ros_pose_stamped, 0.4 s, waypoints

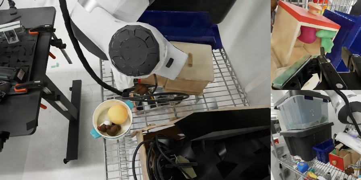R 740 -59 143, 21 63 -74, -26 77 58, 36. Camera 658 -428 584, 3 45 -89, 100 -6 0
pose: {position: {x: 0.7398, y: -0.0588, z: 0.1433}, orientation: {x: -0.087, y: 0.930, z: 0.327, w: 0.144}}
gripper: {position: 0.0361}

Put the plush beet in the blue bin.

pose: {position: {x: 0.7622, y: -0.0177, z: 0.0933}, orientation: {x: -0.088, y: 0.930, z: 0.327, w: 0.140}}
gripper: {position: 0.0364}
